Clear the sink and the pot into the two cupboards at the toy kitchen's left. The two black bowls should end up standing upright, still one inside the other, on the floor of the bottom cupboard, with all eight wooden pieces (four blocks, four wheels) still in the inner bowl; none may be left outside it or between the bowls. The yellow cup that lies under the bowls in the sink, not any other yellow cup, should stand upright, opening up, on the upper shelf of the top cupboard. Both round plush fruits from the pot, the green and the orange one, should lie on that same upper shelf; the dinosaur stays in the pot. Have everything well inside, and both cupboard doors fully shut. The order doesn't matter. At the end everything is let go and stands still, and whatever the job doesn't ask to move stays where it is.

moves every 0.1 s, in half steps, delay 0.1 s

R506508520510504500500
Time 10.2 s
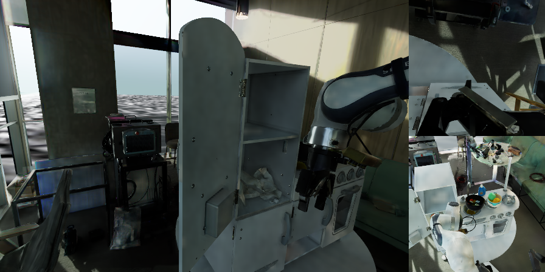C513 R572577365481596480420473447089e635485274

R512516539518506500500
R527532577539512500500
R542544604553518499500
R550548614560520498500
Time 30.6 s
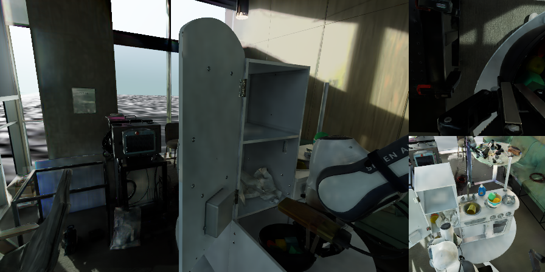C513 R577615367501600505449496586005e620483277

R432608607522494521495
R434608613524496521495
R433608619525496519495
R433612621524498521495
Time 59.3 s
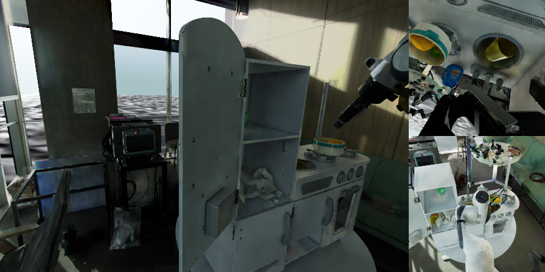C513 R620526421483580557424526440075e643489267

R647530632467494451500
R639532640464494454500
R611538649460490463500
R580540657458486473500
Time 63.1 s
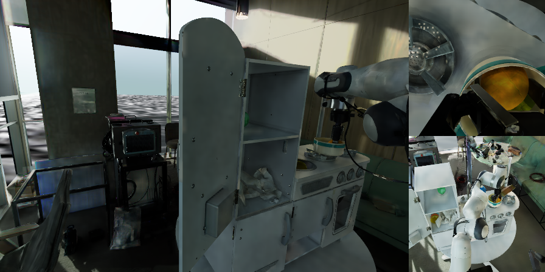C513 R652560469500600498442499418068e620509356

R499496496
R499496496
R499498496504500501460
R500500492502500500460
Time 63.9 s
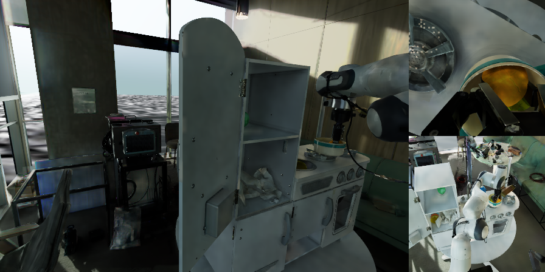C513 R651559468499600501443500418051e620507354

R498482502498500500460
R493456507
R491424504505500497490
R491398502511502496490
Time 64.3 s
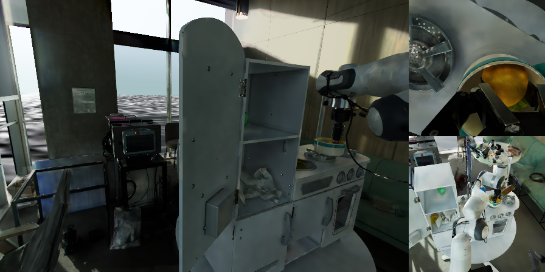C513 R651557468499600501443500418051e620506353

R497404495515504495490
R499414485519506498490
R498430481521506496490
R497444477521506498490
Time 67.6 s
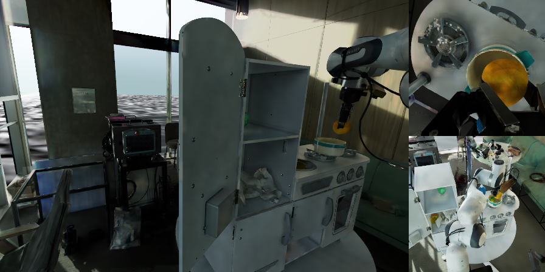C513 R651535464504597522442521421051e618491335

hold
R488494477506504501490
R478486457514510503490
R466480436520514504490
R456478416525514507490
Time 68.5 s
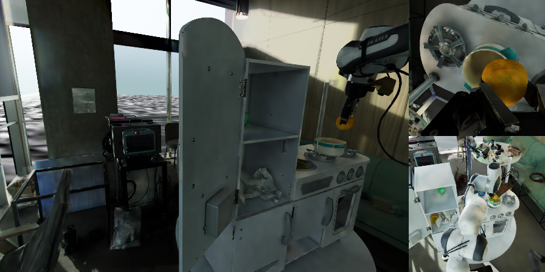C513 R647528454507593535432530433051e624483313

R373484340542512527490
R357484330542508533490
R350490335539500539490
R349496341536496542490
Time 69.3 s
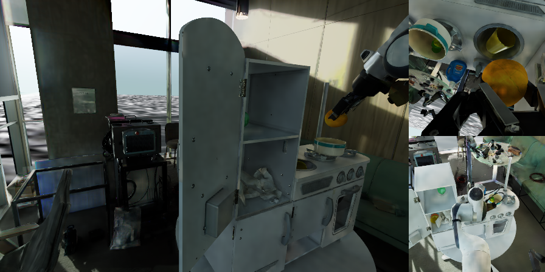C513 R610520418481576562417522448051e644491263

R341504366529488551490
R342504364529488551490
R343504387525488546490
R348508412522490541490
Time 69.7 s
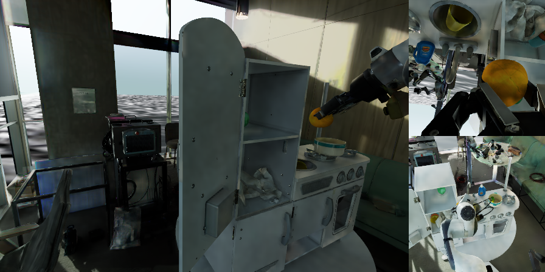C513 R587517402462561570416509447051e650501250

R351512470518490530490
R351516519514490523490
R352518568507492514490
R350520604505492507490
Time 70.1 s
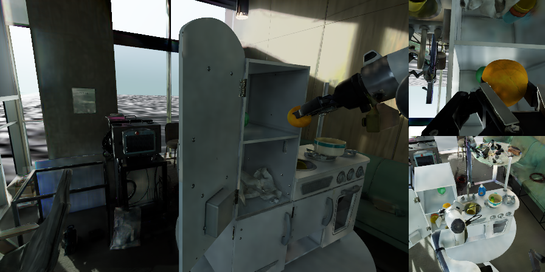C513 R567517396450547573418501443051e652502250

R348518626502494502490
R344514638502494502490
R351512631502494500490
R361510621504494501490
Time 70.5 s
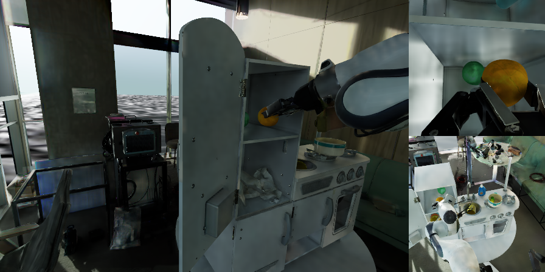C513 R549519411447546572419499441051e642488270

R388510602504496501490
R410508584504496503490
R431510570
R500500500500500500490
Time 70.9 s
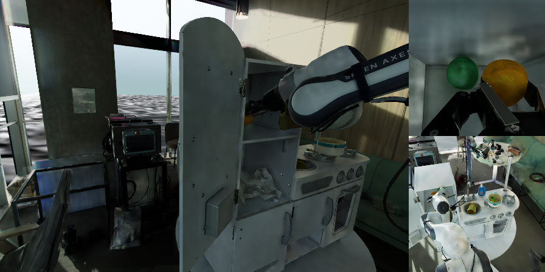C513 R534522425447546571420498441051e630481288

R500500500500500500490
R509502487
R505502485
R502502482
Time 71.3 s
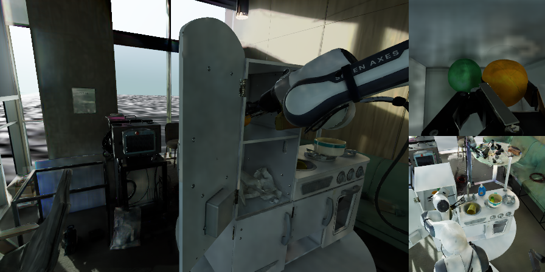C513 R534522428447546571419497442051e628481291

R500502482
R500502482
R501502484
R504502489
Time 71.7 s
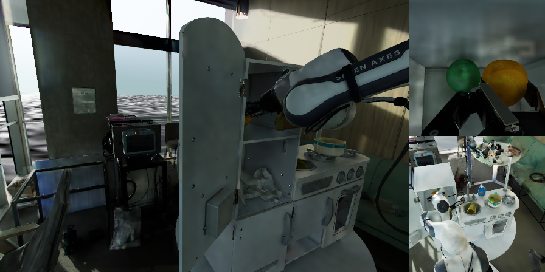C513 R533522427447546571419498441051e628481290

R506502493
R504502499
hold
R500504502
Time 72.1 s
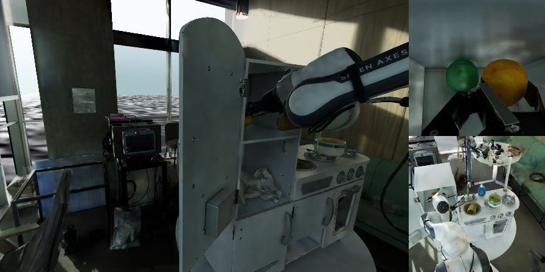C513 R534522425447546571419497441051e629481289

R499504504
R499502504
R499500504
R499500504
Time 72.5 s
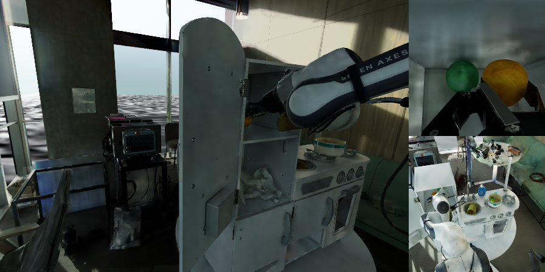C513 R534523425447546571419498441051e629481289

R492504509508500502490
R485510513516500503490
R468510526513498505490
R452512537509496504490
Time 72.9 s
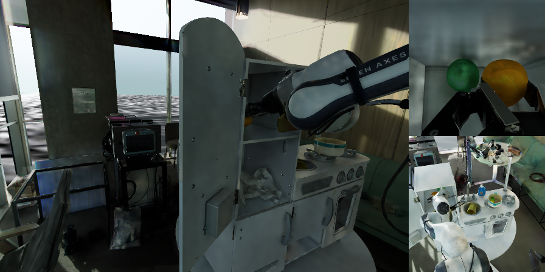C513 R534523426447544572419500441051e629481290

R447508540505494503490
R450498545505494503490
R461492539505498503490
R472490529
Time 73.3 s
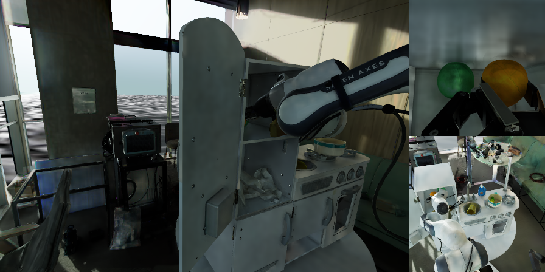C513 R529526429445543571421500439051e626481296

R479490522505500503524
R483490515504500503524
R485490513504500503524
R485490511504500503517
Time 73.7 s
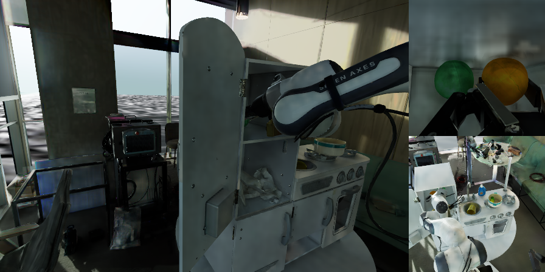C513 R527525431445543571421501438062e625481298

R487492512504500503508
R492498509
R497500505
hold
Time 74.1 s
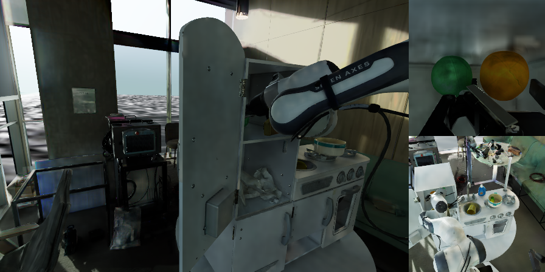C513 R526524432444541572421501438075e624481299

hold
hold
hold
hold
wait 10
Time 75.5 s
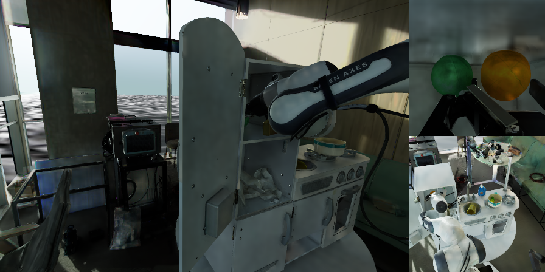C513 R526524432444541572421501439075e623481300

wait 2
R500504498
R515504478
R531502457
R553500431
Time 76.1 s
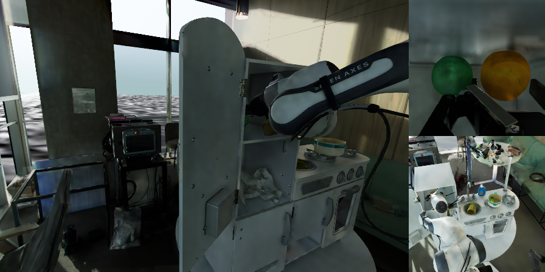C513 R526524432444541572421501438075e625481298

R572496408
R590494388498504498500
R605494374496506497500
R616494362495510497500
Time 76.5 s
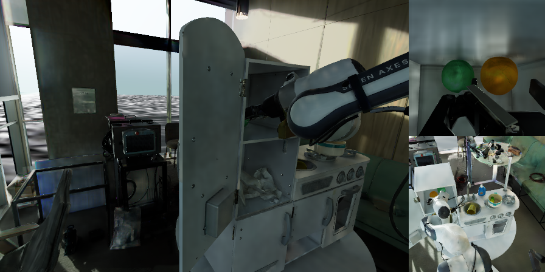C513 R535524421444541572421500439075e632482287

R625494354493514496500
R632494351491516496500
R636494352489518496500
R643500380487520495500
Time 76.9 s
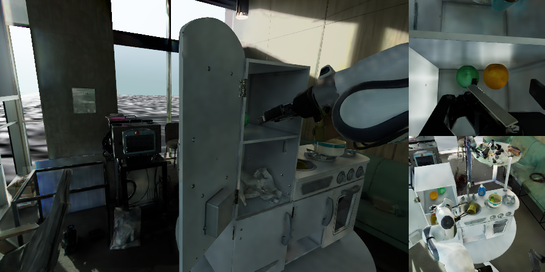C513 R551522403448544573419501442075e642491262

R647506407485524495500
R652520465479526492504
R653530513474528489500
R653540560468528485507
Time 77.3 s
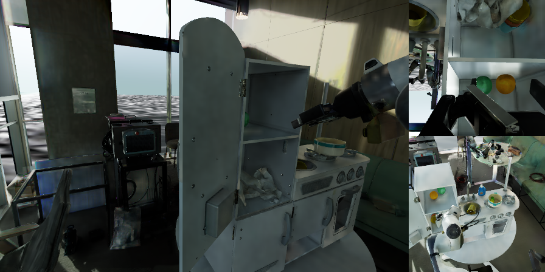C513 R571523390456552573414499449077e647507241

R653542590465526483500
R651540612463526480508
R648540626462526478500
R626554642462528478505
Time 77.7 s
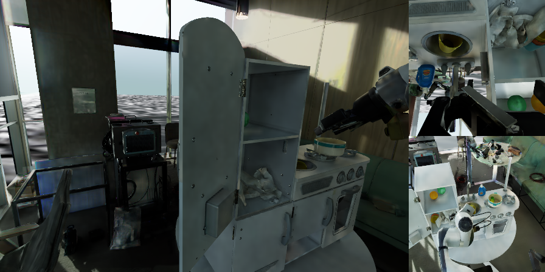C513 R592530397466565568409496459085e642504241

R608568652462530478500e433376672
R563590662465530481500e430384694
R530604665468532485500
R500606659474532489500
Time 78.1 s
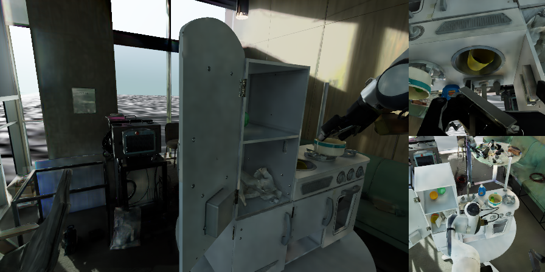C513 R605540414479578559405497469089e634491259

R485602654480530490500
R483586635486528491500
R484570619489524492500
R494548593493520493500
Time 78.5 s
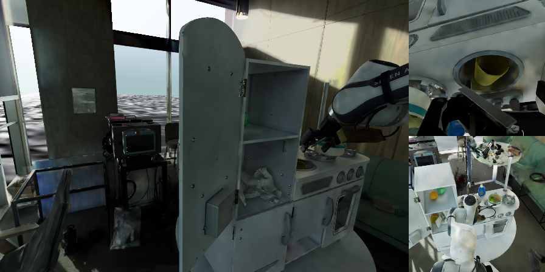C513 R602556430487585552402498479089e627482282

R495530575497518495500
R497516555499514496500
R500506541500512498500
R504500531502510498500
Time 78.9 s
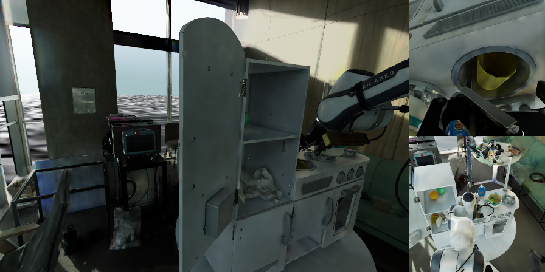C513 R600561437491586549401499484088e623481292

R507498526502508498500
R507498524502508498500
R507500524502508498500
R506500522502508498500
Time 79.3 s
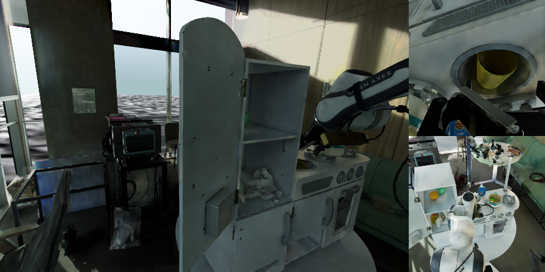C513 R600561439491586550401499485088e623481293

R505502517
R502502511
R501502504
hold
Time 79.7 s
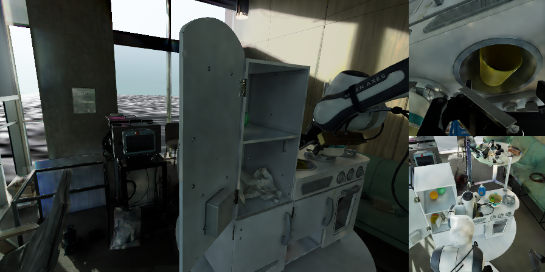C513 R601561441493586551401499488088e622480295

hold
R501498496
R501498496
R501498496
R501498496
R501498496
R501498496
R501498496
R501498496
R501498496
R501498496
hold
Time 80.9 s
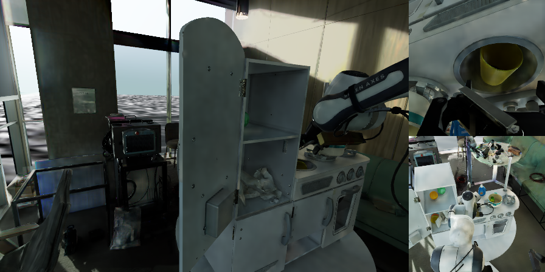C513 R601561441493586551401499488088e622480296

R501502496
R501502496
R501504496
R501504496
R499524506496498499500
R497542516492498498500
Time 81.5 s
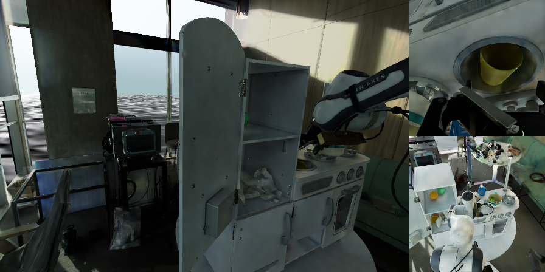C513 R601561441493586551401499488088e622481296

R496558528490498498500
R494570538490498498500
R493568545492496498500
R494560552
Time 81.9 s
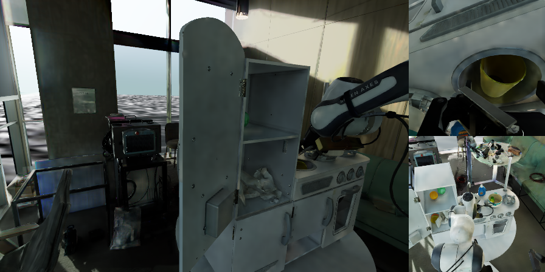C513 R601568441494588547401500488088e621481299

R493554554
R491550553
R492542547
R491536543
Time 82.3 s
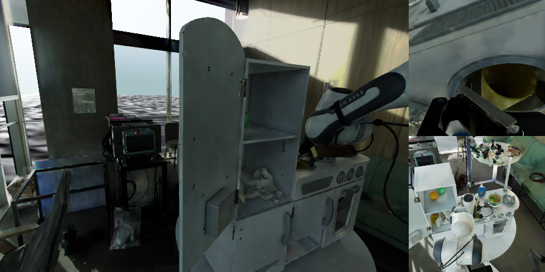C513 R601576445495589546401501487088e619481307

R492524537
R494514531
R494506527502498502460
R495504524502498502460
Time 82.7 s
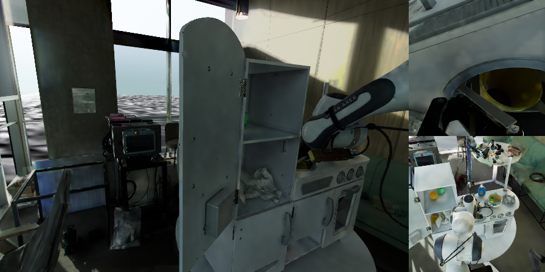C513 R600580448495589546401501487087e618482310

R495504524502498502460
R496506520500500502460
R495506515500500500460
R494506511500500500460
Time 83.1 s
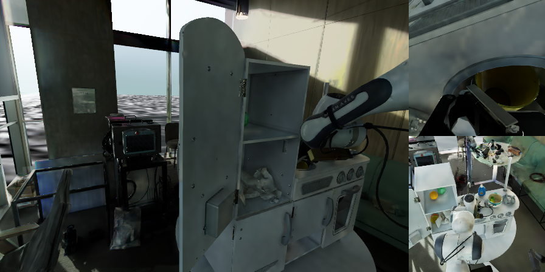C513 R600579449494589546401500487074e618482311

R494508511500500500460
R494508511
R494484507
R495462503
R496430497
R499406485
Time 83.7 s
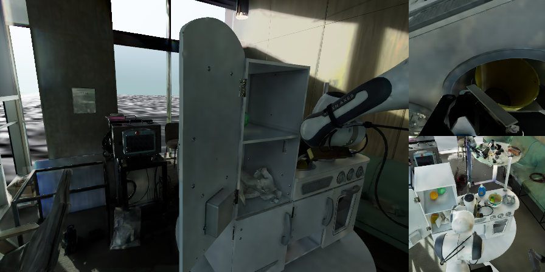C513 R600577450494588547401500487074e618482311

R501396474
R503392466
R503414464
R502438468
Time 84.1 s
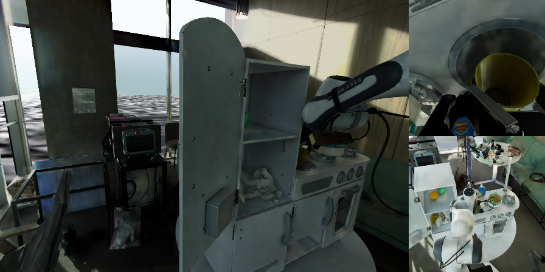C513 R600563450493588548401499487074e619481307

R504466472
R502486478
R502494480
R502498482
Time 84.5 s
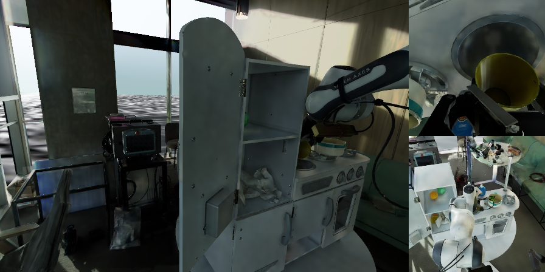C513 R600558449493588548401499486074e620481303

R502496482
R502496482
R503494484
R502494488
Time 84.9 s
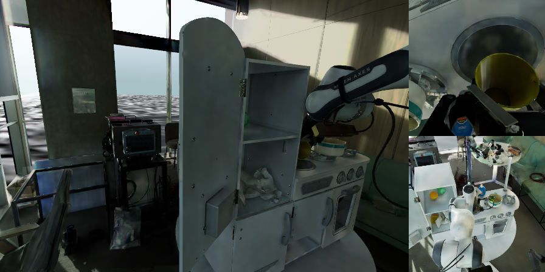C513 R600558448493588546401499486074e620481303

R504496493
R501500496
hold
R500504498
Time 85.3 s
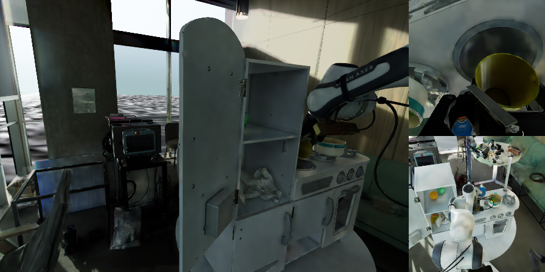C513 R600557447494589546401500486074e620481302

R500504500
R500504500
hold
hold
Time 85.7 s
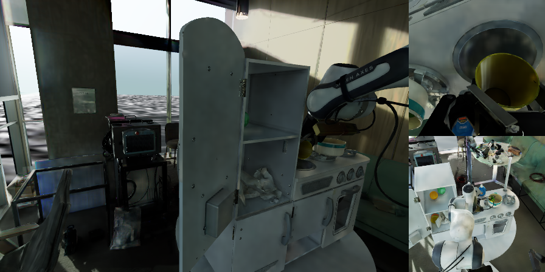C513 R600557447494589546401500487074e620481302

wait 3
R502492490503490495490
R504486480504480491490
R511472455508456479490
R515458434512436472490
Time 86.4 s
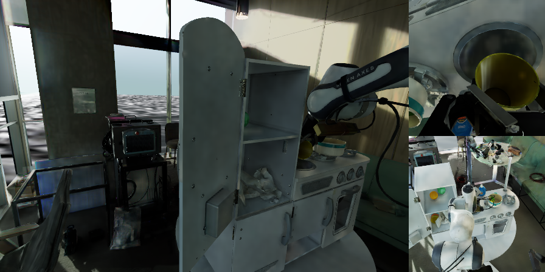C513 R600557446494589546402503482074e621481300

R521448417515420464490
R523444407518412461490
R522444400519408459490
R521446398517406458490
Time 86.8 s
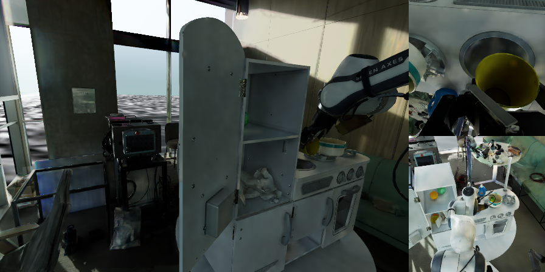C513 R603549437492586550416521450074e626481288

R519448398517406458490
R518448400517406458490
R518448402517406458490
R518448402517404457490
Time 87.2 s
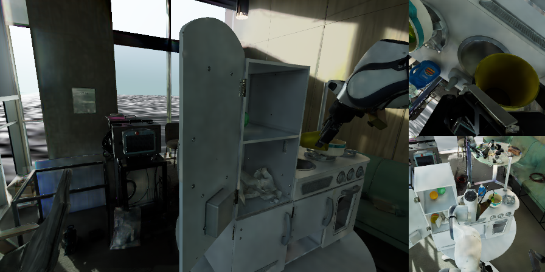C513 R606542424487584552452541422074e635485273

R508448402519406455490
R499446404523406456490
R475450413530412453490
R455456421537416450490
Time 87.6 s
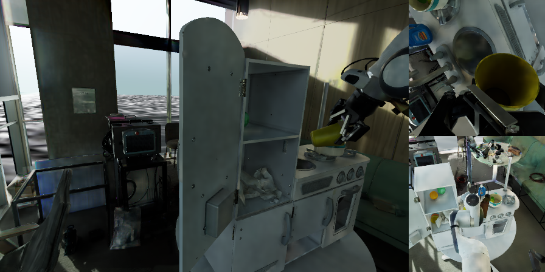C513 R608534411483583553501554416074e646492261

R434464432543420449490
R419470439548424446490
R411470447552426447490
R409472453553426448490
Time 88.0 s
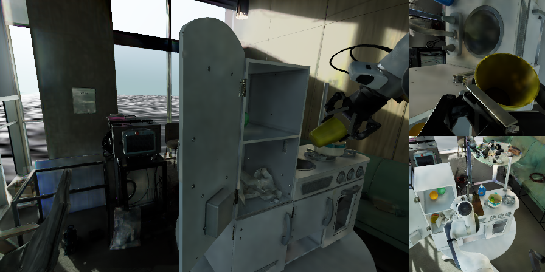C513 R599529402481577562546562436074e655501253

R411472455555426448490
R413470456555428448490
R411468454555428448490
R412468452556428446490
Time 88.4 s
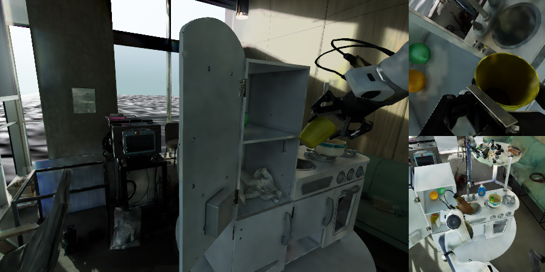C513 R585526396476564573578557475074e662507251

R411466455553430448490
R410466459553434450490
R407466494548442453490
R407466528544450456490
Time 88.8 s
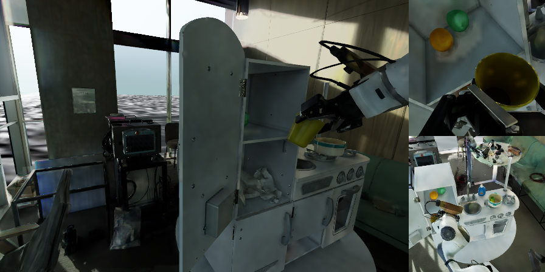C513 R571522390465552578592536517074e667511253

R408470573535462460490
R408472610528472463490e404370609
R411472629521480467490e388368618
R414474634519484469490
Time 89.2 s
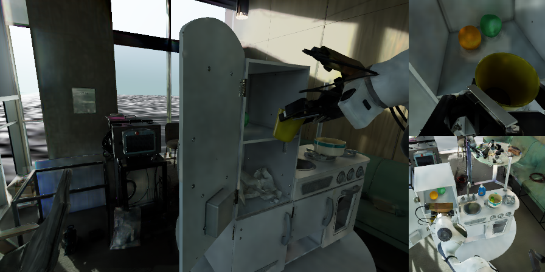C513 R560519394459544580591514539074e663503260

R428480616511488476490
R442486596508490481490
R458490575503494486490
R470494557500496490490
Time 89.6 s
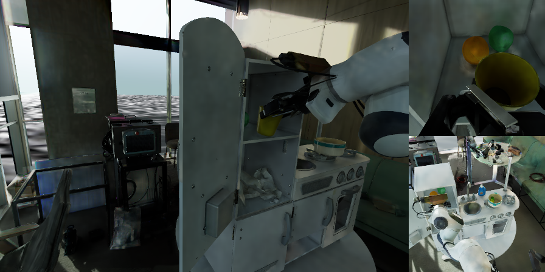C513 R551519408459545579590503544074e652490272

R476498546496496491490
R481502541494498491490
R487502534493498493490
R491502527495500495490
